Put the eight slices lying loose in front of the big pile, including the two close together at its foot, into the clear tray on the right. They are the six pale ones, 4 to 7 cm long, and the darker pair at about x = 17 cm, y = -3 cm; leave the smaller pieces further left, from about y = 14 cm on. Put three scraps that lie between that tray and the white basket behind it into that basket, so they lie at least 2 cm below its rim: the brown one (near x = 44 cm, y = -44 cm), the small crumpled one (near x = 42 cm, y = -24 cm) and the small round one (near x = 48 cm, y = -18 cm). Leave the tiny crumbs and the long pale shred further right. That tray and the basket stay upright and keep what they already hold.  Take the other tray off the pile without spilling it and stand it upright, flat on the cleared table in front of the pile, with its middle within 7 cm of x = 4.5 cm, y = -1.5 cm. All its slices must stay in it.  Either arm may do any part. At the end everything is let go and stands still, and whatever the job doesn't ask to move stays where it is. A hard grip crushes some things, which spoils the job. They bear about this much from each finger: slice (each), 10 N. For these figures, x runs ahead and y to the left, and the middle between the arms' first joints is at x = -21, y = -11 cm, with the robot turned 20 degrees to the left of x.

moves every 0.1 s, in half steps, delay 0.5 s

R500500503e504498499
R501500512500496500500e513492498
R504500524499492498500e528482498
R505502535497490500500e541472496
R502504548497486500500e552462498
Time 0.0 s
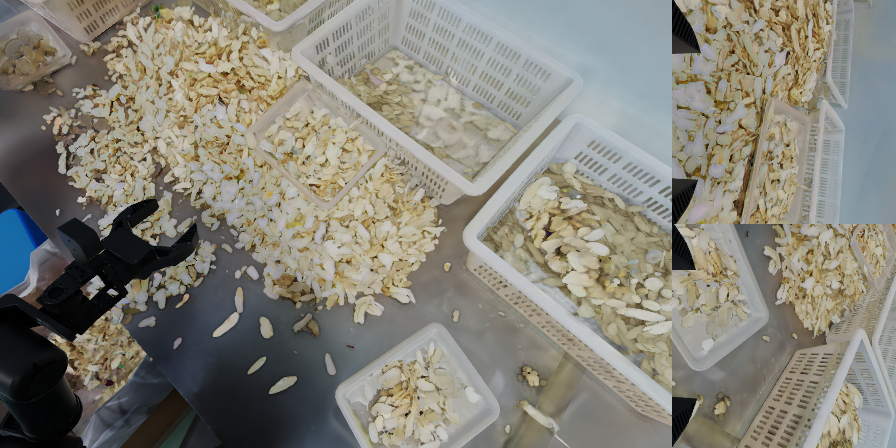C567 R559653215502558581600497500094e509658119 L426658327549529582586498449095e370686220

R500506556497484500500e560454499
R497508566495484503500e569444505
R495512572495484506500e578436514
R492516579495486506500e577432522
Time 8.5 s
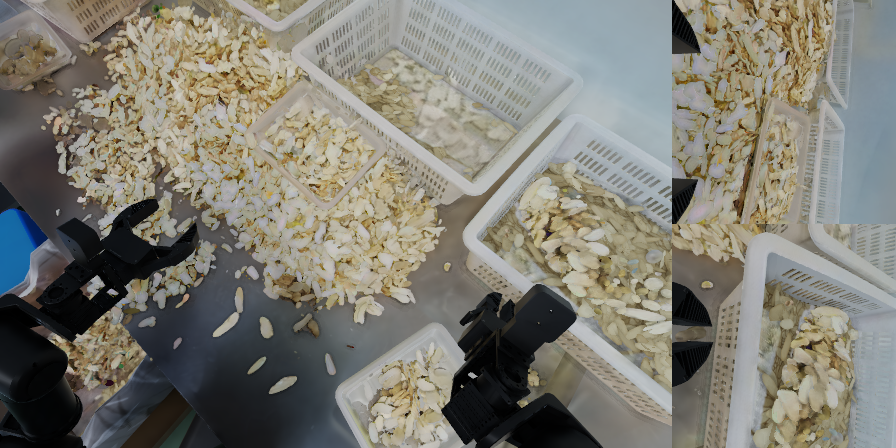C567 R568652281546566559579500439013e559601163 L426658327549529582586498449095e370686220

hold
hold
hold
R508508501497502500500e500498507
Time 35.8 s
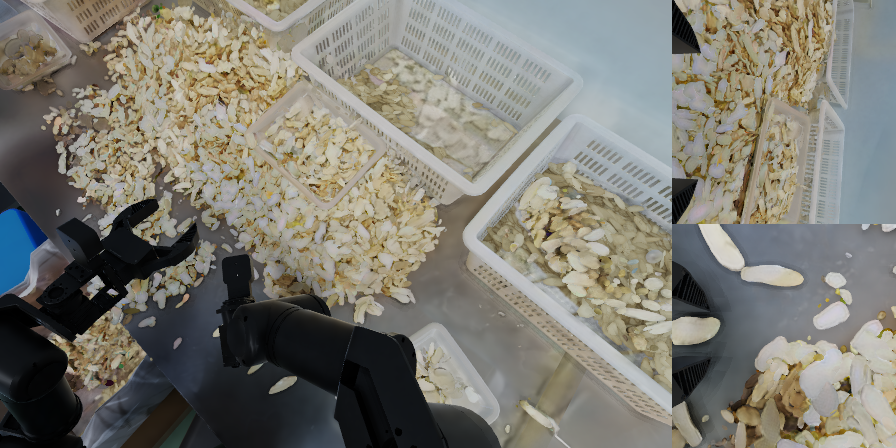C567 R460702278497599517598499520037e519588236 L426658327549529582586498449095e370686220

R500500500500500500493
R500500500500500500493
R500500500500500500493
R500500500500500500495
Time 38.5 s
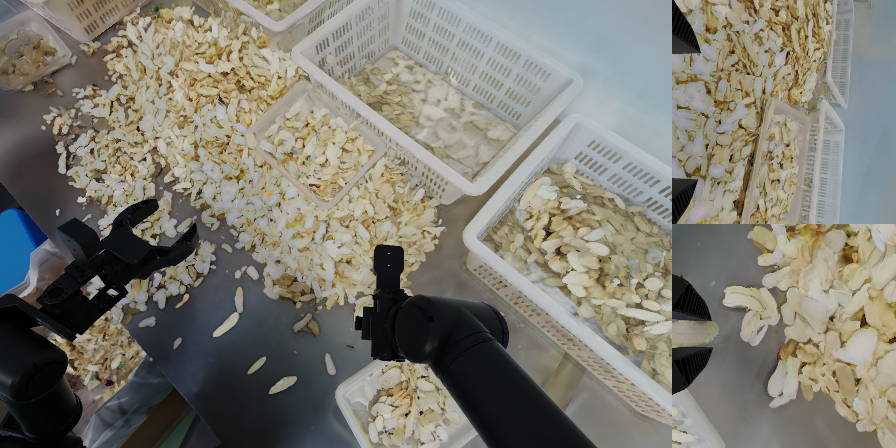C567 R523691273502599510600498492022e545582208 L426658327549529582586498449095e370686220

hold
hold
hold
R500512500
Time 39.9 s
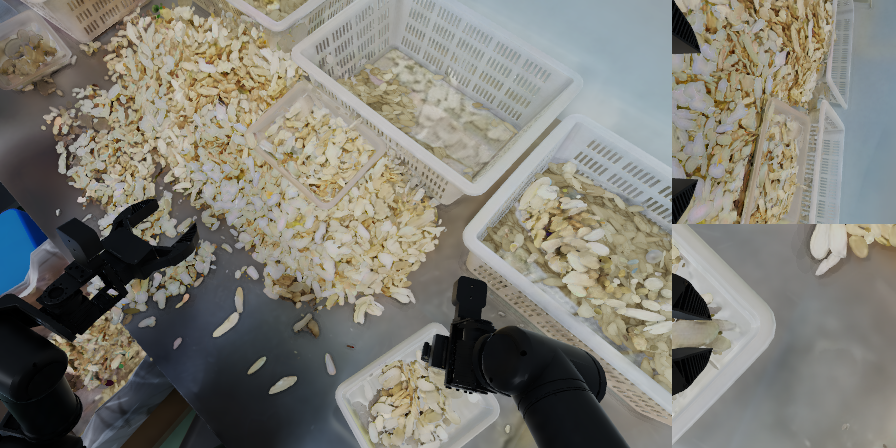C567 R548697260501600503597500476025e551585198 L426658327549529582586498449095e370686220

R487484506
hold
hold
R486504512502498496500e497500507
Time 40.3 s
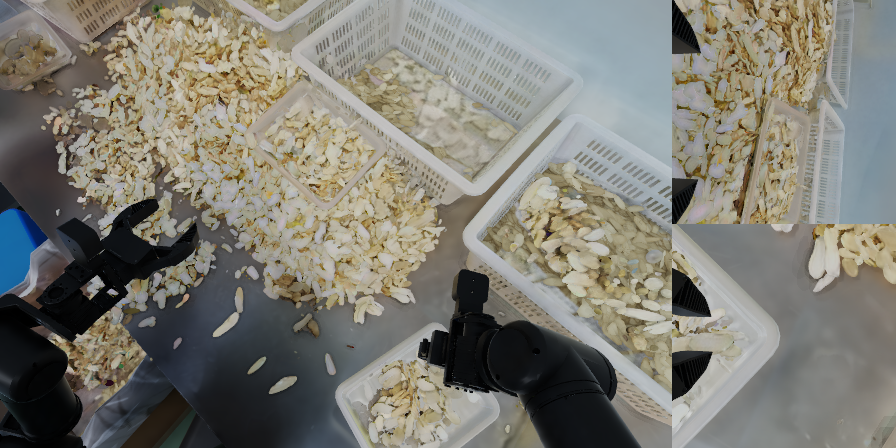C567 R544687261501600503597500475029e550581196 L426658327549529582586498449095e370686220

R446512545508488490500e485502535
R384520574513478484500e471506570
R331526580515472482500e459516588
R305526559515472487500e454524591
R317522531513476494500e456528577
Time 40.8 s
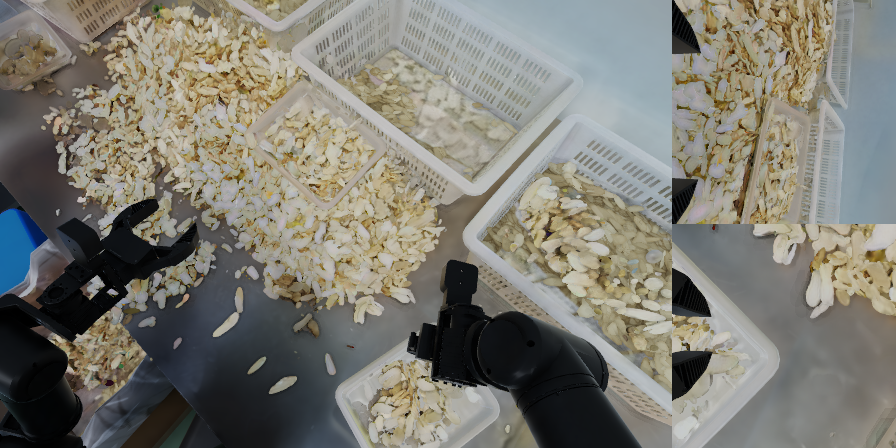C567 R540683264503600504597498476029e547578200 L426658327549529582586498449095e370686220

R374514505507484500500e471520550
R444508498501494502500e489510520
R489502498
hold
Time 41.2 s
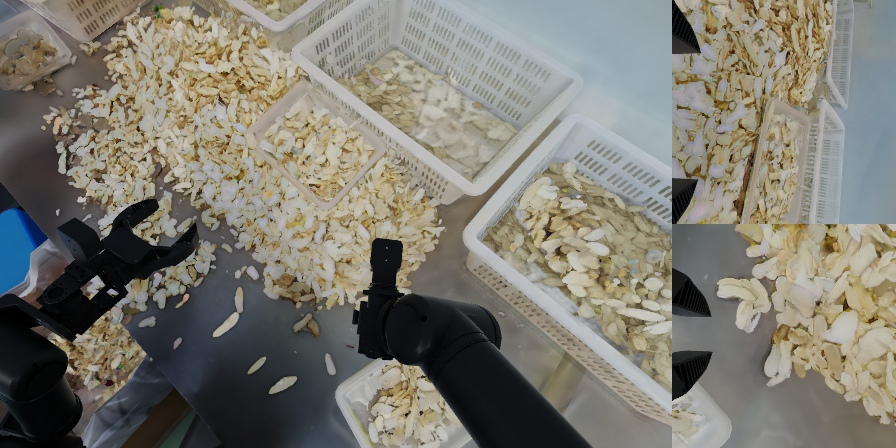C567 R516686278514598515599488489029e542579210 L426658327549529582586498449095e370686220

hold
hold
R476508512503498500500e492512516
R411528541508490501500e465538554
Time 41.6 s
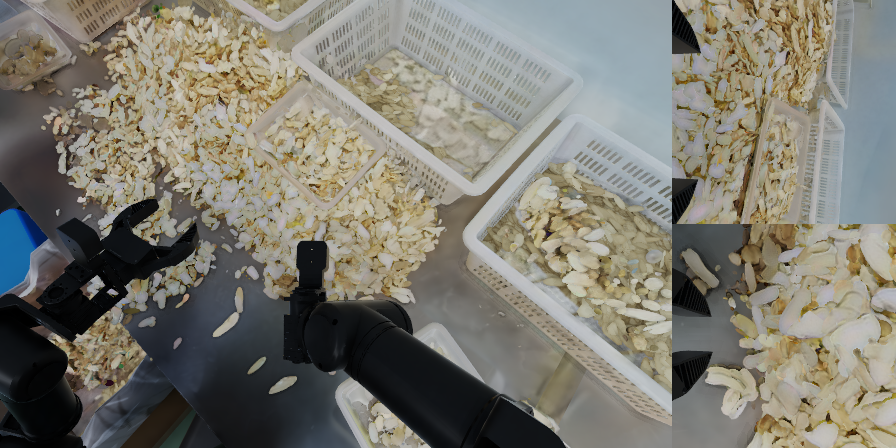C567 R495688281514597521599486498029e537582220 L426658327549529582586498449095e370686220

R327546560515482507500e431572590
R263548552515482518500e410598598
R259536525513486525500e410600578
R327518507508492521500e435572546
R426506499502498510500e471532518
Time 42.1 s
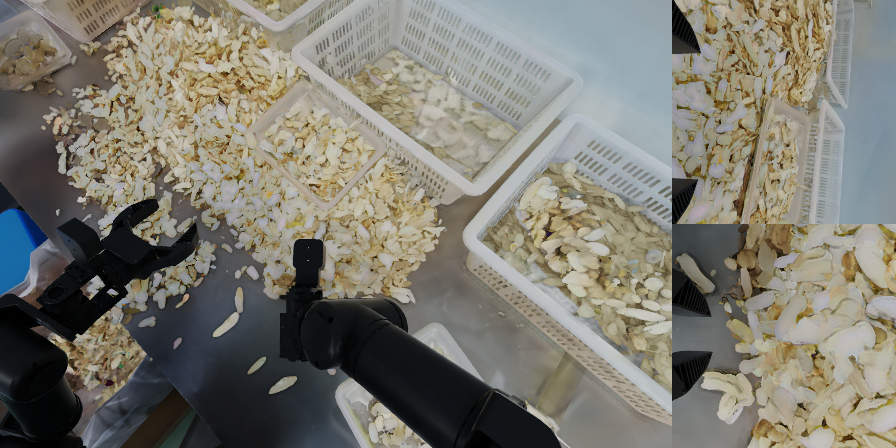C567 R491689283514596523599486499029e534585223 L426658327549529582586498449095e370686220

R487500502
hold
hold
hold
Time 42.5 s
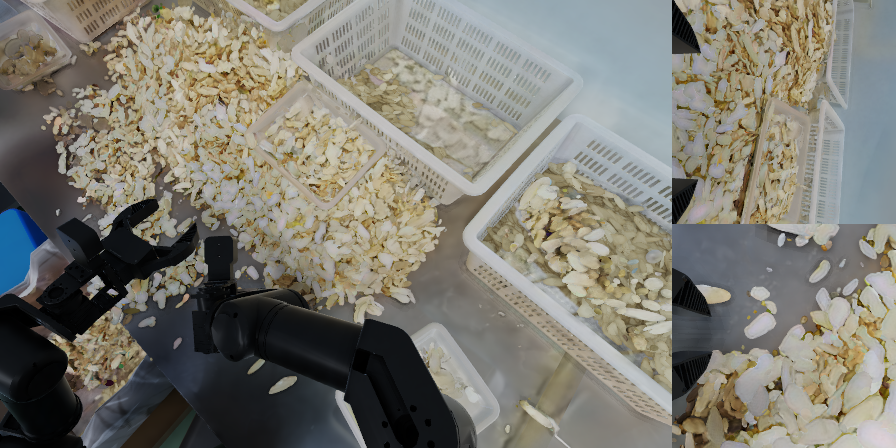C567 R449697292500594534600497509029e519600239 L426658327549529582586498449095e370686220

R500512503
R498524501
R499532498
R500530497e504540499
R502516499499500498495e506532498
R498506497498500501495
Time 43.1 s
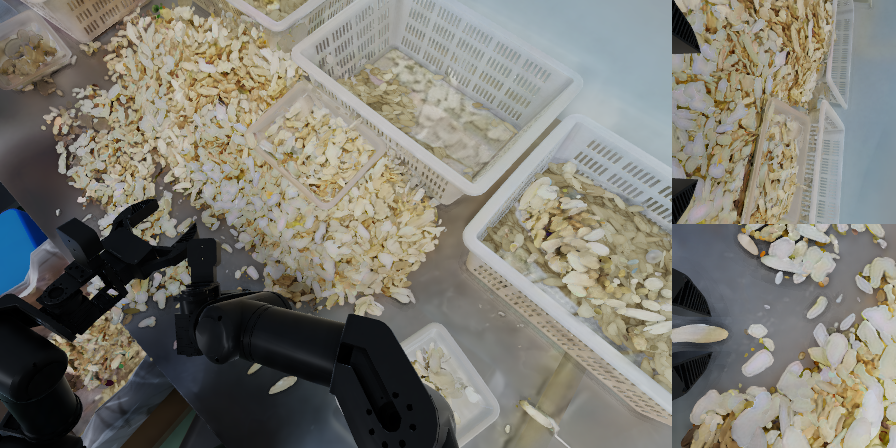C567 R443698292497594535600500509029e516605241 L426658327549529582586498449095e370686220

R498498501500500500493
R500502500498500501493
R499502498498500501493
R499500498500500500493
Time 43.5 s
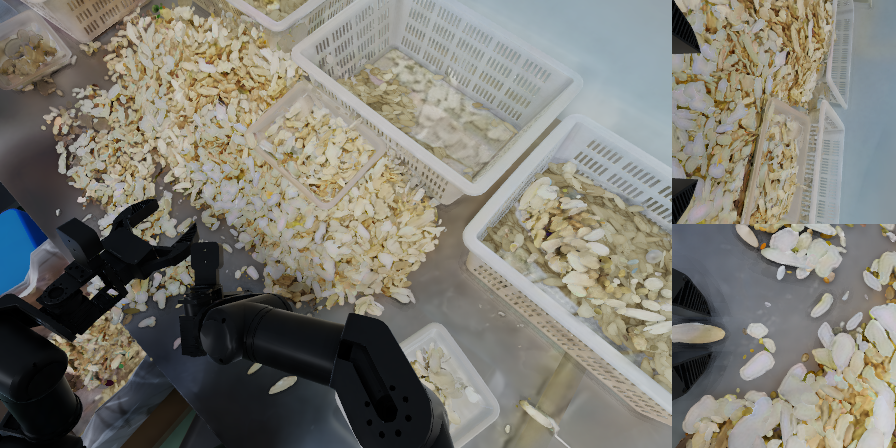C567 R443703292497594535600499509028e516608241 L426658327549529582586498449095e370686220

R499500498500500500493
R499500498500500500495
hold
hold
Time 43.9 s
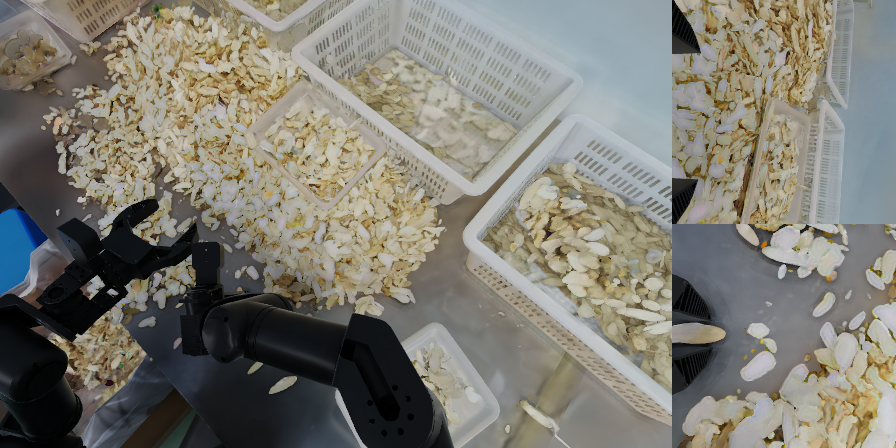C567 R443703292497594534600500509021e516610241 L426658327549529582586498449095e370686220

hold
hold
R500476500
R500450500
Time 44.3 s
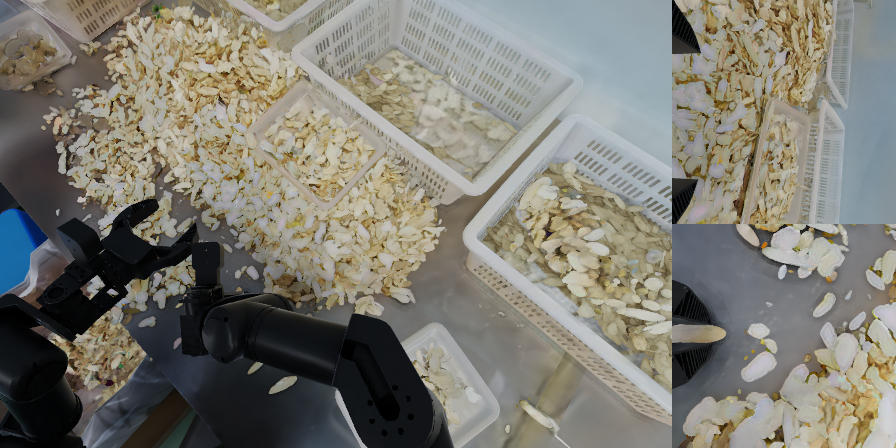C567 R443703292497594534600500509015e517609241 L426658327549529582586498449095e370686220

R529424489
R559416473e572464457
R543446482e551482469
R508480494
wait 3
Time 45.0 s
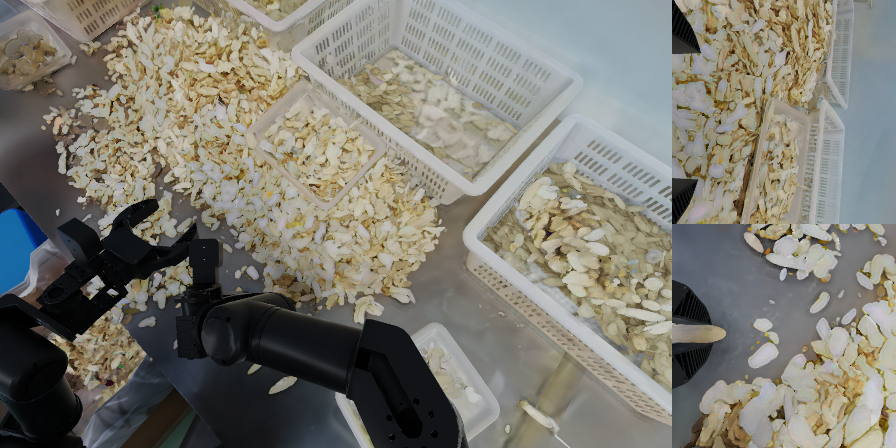C567 R447693290498594534600500508015e520605239 L426658327549529582586498449095e370686220

hold
R511500502502498499500e505494497
R543502502503496493500e517478486
R587506498505492487500e534460469
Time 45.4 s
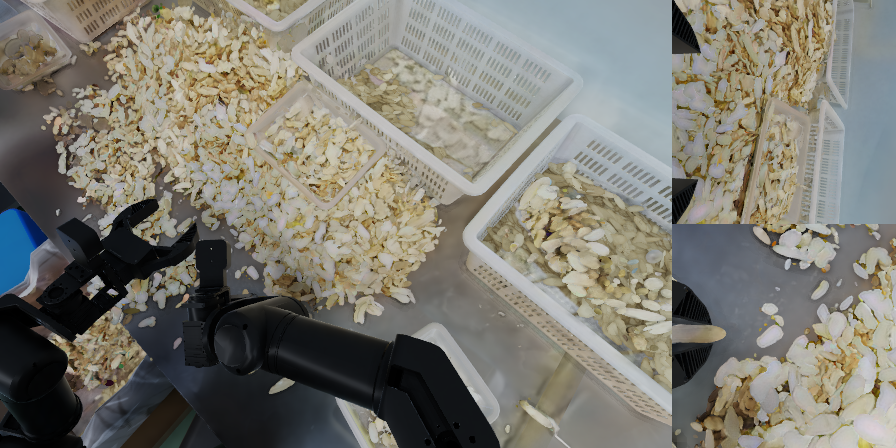C567 R451688288497594534600500509015e526603235 L426658327549529582586498449095e370686220

R624506489505488482500e549442451
R651504472502488482500e558432433
R668500453499490481500e561428413
R669500428494492485500e560430397
R655500403489492491500e558440384
R630500386486494498500e552454376
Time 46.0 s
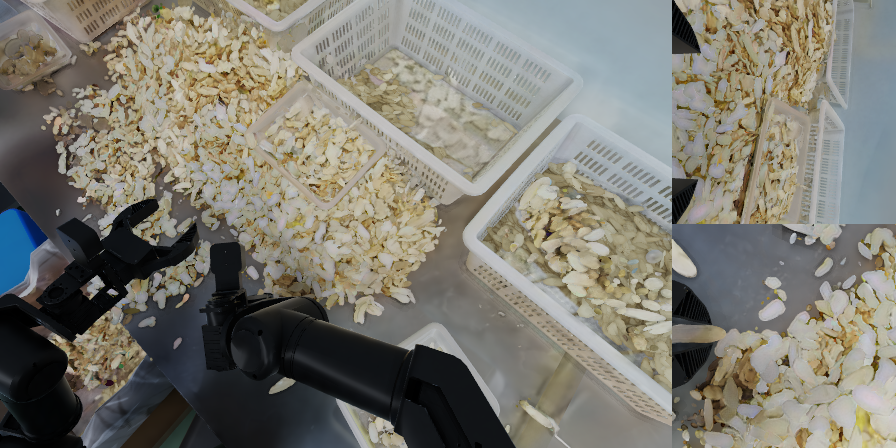C567 R462689287501593536599494513015e531597230 L426658327549529582586498449095e370686220

R597502378485496503500e543470377
R561506379485496510500e535484383
R529508389488496514500e527498396
R510508407490496514500e519508416
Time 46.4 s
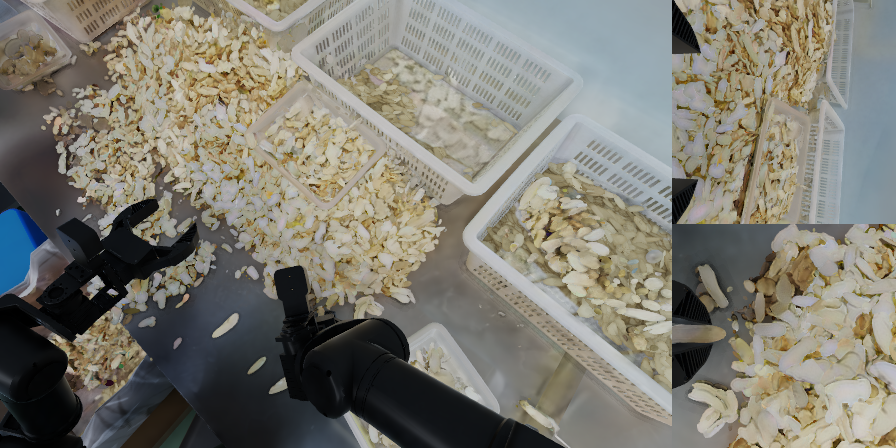C567 R494689276507594534596484522015e543584212 L426658327549529582586498449095e370686220

R497506429492496513500e512510438
R496504459496498508500e507508465
R497502485e502504489
hold
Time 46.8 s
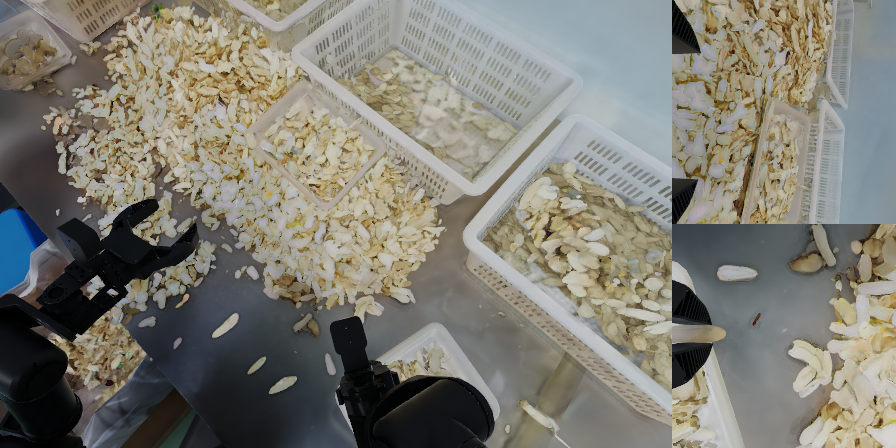C567 R512690249500597524596493528015e552579187 L426658327549529582586498449095e370686220

hold
hold
hold
R500512500
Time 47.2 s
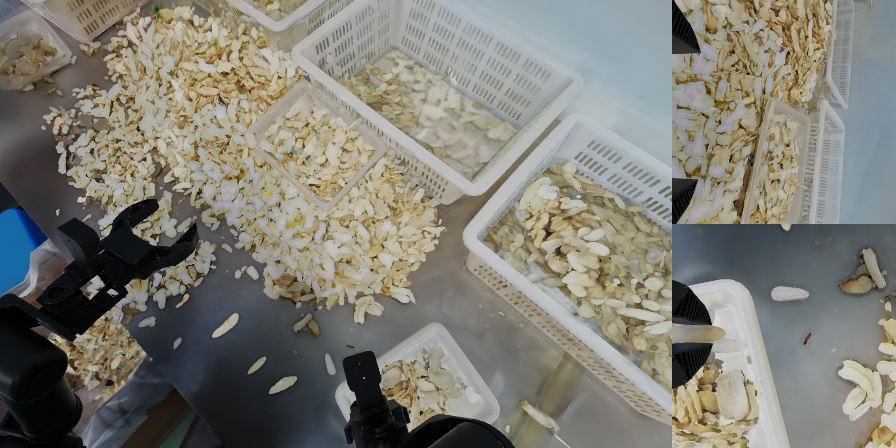C567 R511691239494598520595500530015e554580177 L426658327549529582586498449095e370686220

R500524500
R500528497
R502516496497500500514
R502508499497500500514
R501478502500500500511
R500452500
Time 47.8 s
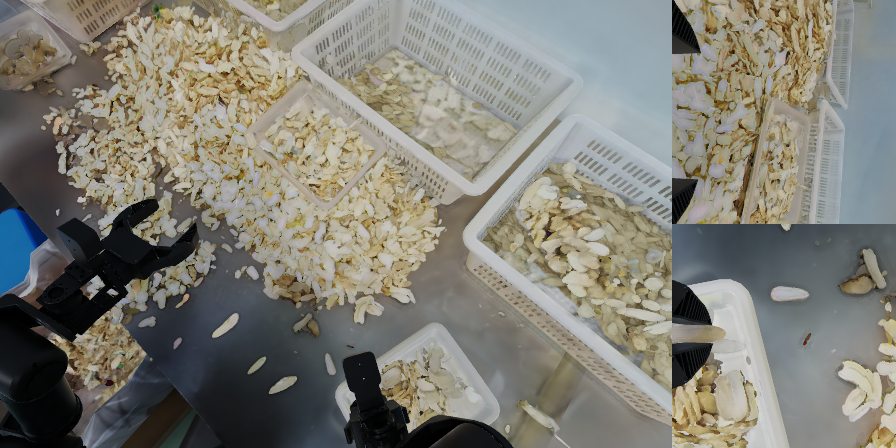C567 R511692240494598521595500530015e554581177 L426658327549529582586498449095e370686220

R479428529
R455420554
R472448547
R494482519
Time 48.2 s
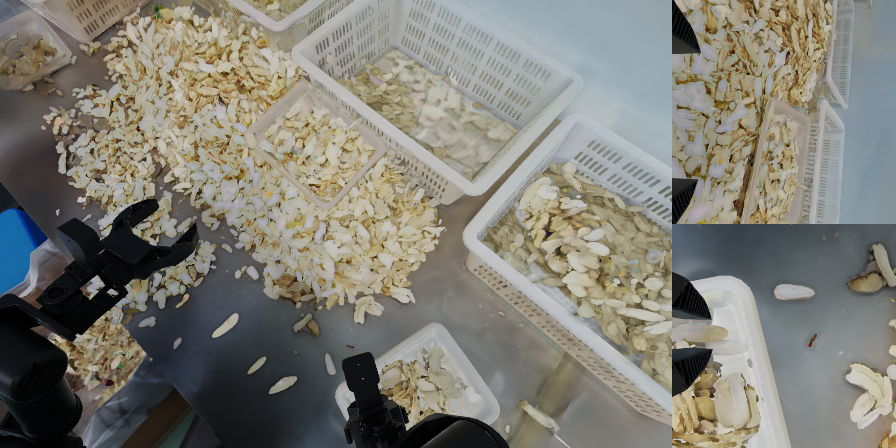C567 R511694239494598519595500530026e554580179 L426658327549529582586498449095e370686220

hold
hold
R497508510497502500500e494496519
R486530529496506498500e480492563
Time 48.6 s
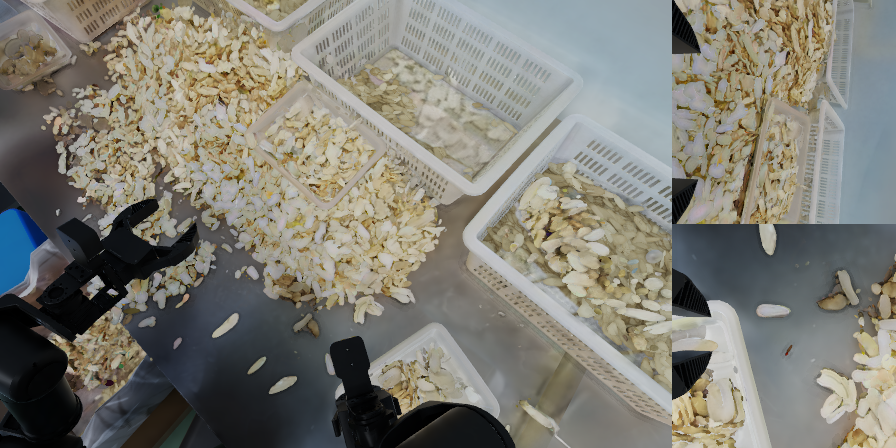C567 R506682244493598519595500530028e550573181 L426658327549529582586498449095e370686220

R470558551496508498500e467496609
R450580557494506499500e454512633
R440582550494504499500e452528627
R452562529e465528586
R476528512e485516535
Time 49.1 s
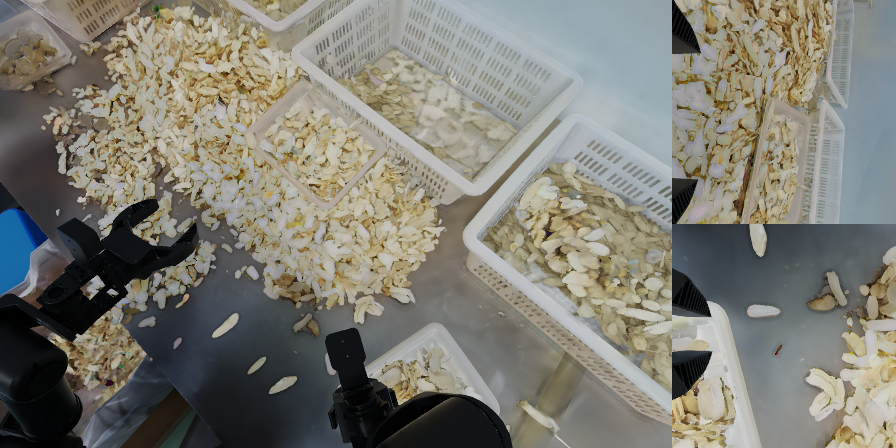C567 R505682247494598520596500529028e547571187 L426658327549529582586498449095e370686220

R495508503
hold
hold
hold
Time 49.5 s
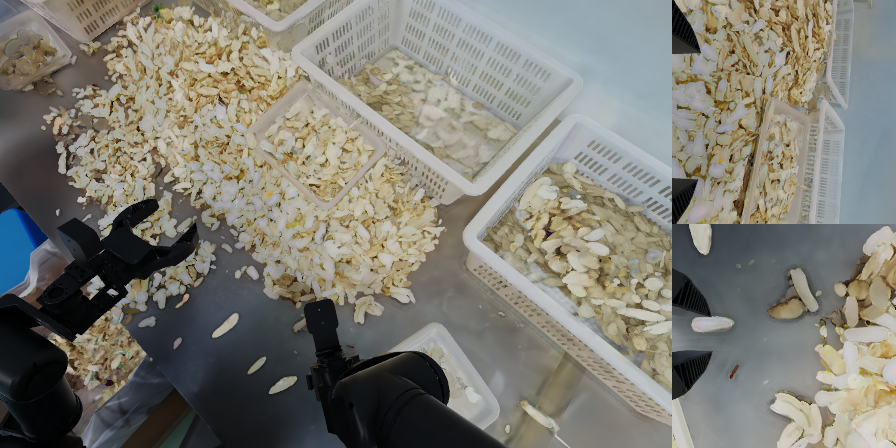C567 R496696258496598517597499525028e540572208 L426658327549529582586498449095e370686220

R500512500500502500500
R500524500500504500500
R500530500500506500500
R502528499
R500516497498502501495
R502506499500502500495
